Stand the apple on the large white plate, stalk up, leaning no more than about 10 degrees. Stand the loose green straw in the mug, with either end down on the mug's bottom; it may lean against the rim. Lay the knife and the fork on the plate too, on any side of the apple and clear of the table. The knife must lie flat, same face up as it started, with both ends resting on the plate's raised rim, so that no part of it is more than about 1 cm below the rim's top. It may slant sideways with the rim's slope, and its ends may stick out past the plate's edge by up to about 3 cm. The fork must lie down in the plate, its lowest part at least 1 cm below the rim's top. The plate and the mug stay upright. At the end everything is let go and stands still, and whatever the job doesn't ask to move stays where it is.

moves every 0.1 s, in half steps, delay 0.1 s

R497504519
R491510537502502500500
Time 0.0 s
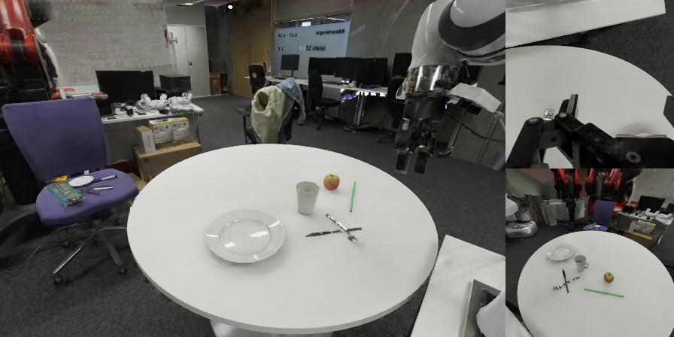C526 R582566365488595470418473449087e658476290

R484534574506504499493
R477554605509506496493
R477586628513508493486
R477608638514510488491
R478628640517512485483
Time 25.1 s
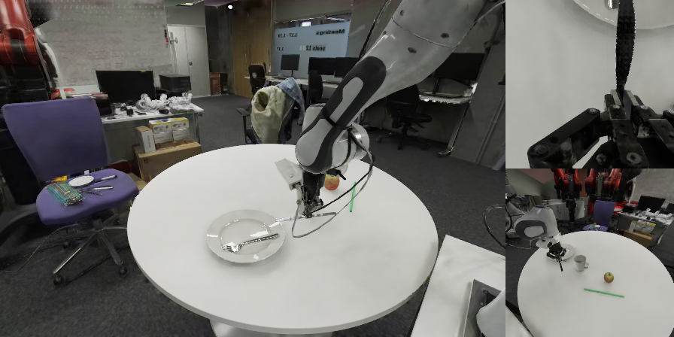C526 R537621408498600501481499598009e587478338

R339466558499496494491
R336490562498496492491
R335520565498496492491
R336540569498498492491
R358566565499500494491
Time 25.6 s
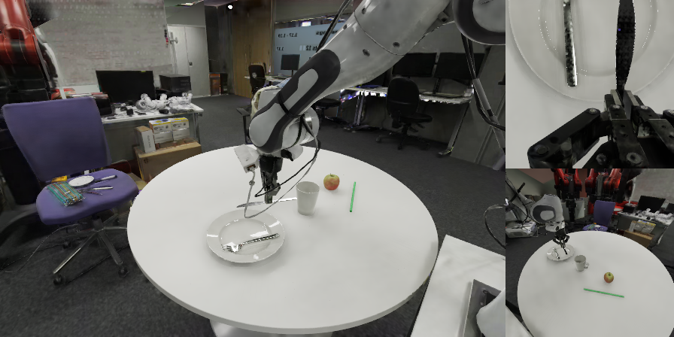C526 R507615416497600501475499597009e575487340

R377584558497502495491
R412590545497502495491
R441586536497504497491
R463562526497506497491
R477538516498506499491
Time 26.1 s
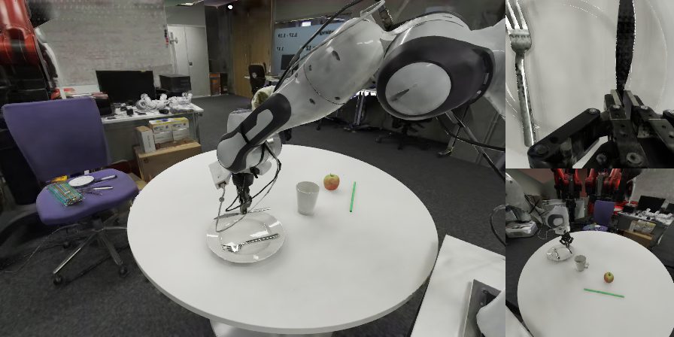C526 R489632424499600500472499596009e561508347

R485514512498506500491
R487500507498506500491
R493502504498506500491
R494502501498506500491
R494502501498506500491
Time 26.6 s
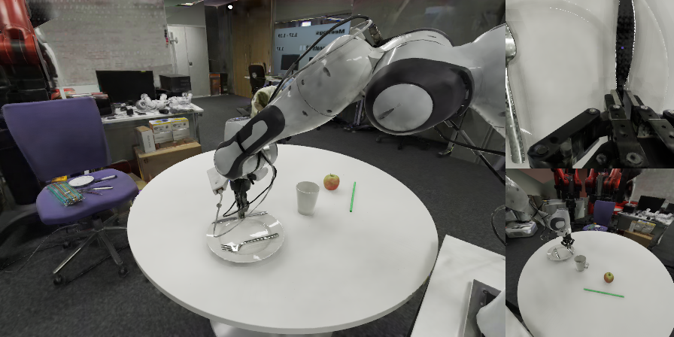C526 R487636425499600500472499596009e559513349

R494502501498506500491
R494502501498506500491
R494502501498506500491
R494502501498506500491
R494502501498506500491
R494500501498506500522
R494500501498506500522
R494498501498506500522
R497492503498506499512
R499466504
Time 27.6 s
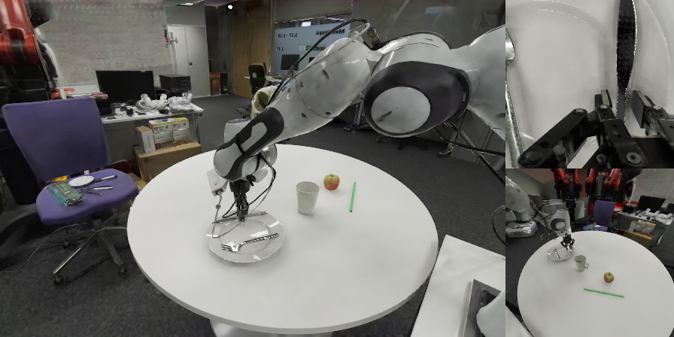C526 R486637425499600500474500596030e559514350

R503442503
R522402513500498498500
R543368522500492498500
R587352540500482498507
R623350553499474496507
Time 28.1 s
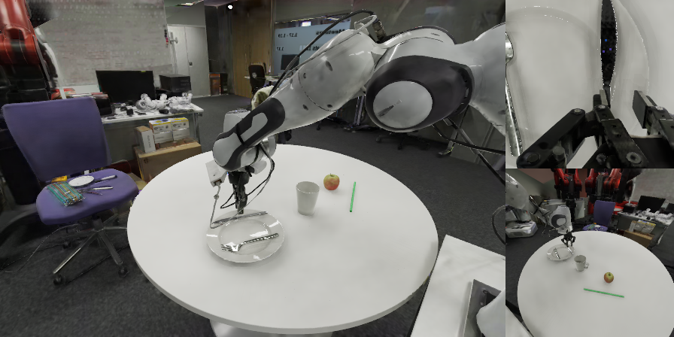C526 R486629429498600501473499596032e561511350

R660378562497466495512
R681406563497460495506
R690438563497456495514
R689458561497452495509
R683474561497450495515
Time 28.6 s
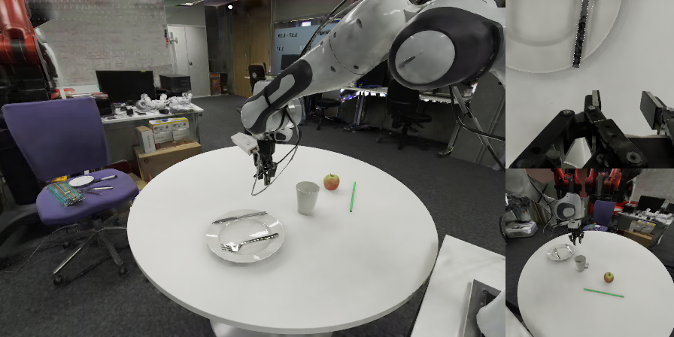C526 R511612447498600501454499589050e572498355

R677482562499448496508
R673492563500448498515
R667498565500448498508
R663504566502450500514
R660510569502450500507
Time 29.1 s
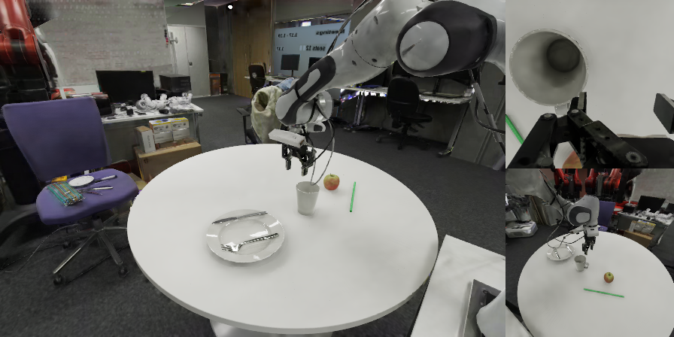C526 R543613464499600498430501572072e582496364

R656518570502452500512
R653526572503456497506
R636532571503462497508
R619534571503466497500
R592532563503474497500
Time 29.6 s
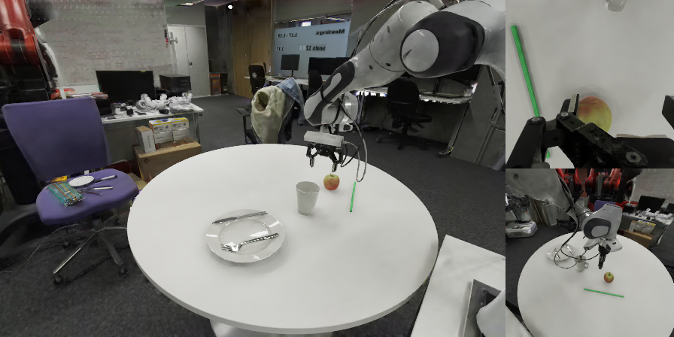C526 R572618478499600498415500552086e592498374

R574528555503480497500
R550520541503486497500
R531514531503490497500
R516504521504492499500
R505496513504494499500
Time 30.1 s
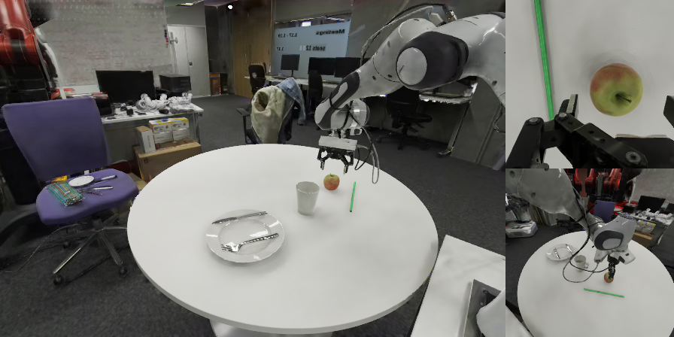C526 R585625485500600498411501545087e596504381

R502490508502494500500
R501488506
R503486505
R505488505
R507488502
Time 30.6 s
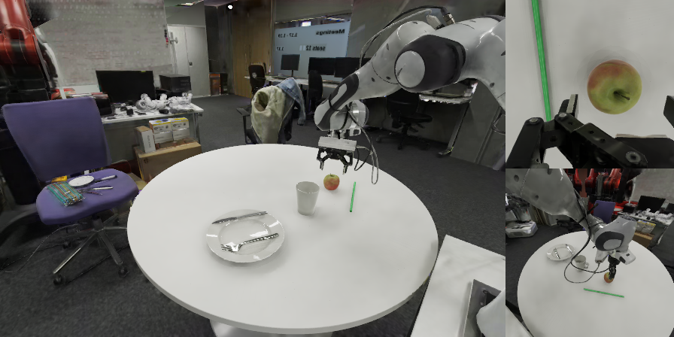C526 R585626487500600499410500544087e596505382

R506490499
R505492497
R503494495
R503494495
R503494495
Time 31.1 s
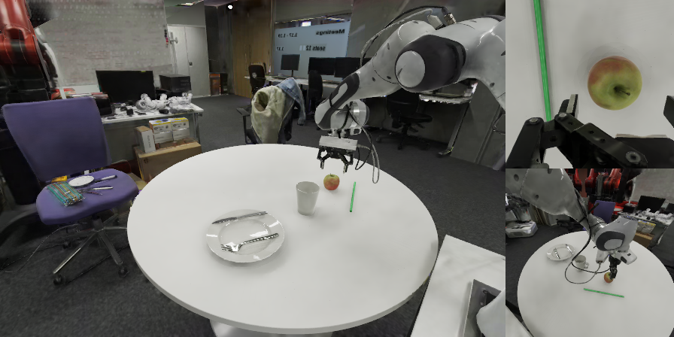C526 R585625487500600499410500543087e597505382

R503494495
R502496493
R502498493
R502500491
R502500491
R500500492
R500500494
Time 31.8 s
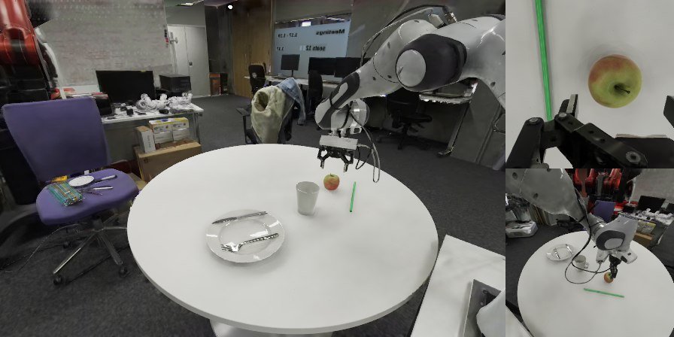C526 R586624487500600500409500543087e597505382

R499500494
hold
hold
hold
hold
